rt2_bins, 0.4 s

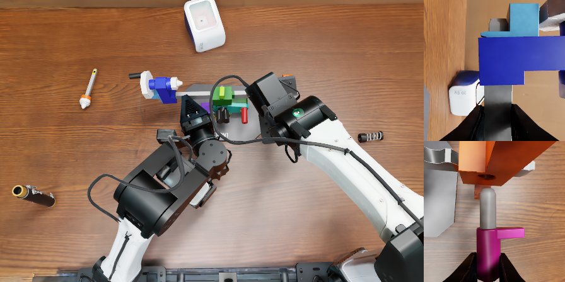R 334 -126 141, 39 -20 -90, 2 -97 23, 17. L 407 95 109, 94 35 -1, -1 6 100, 21. Camera 49 44 896, 31 -1 -95, -2 -100 0

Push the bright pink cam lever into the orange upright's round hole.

0 132 127 131 126 131 122 255 128 128 128 128 128 128 255
